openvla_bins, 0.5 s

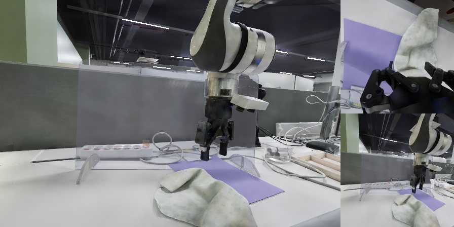R 124 125 475, -7 100 6, -74 -1 -67, 88. Camera 282, 5 -99 -10

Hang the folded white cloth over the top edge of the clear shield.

131 142 133 131 121 125 253
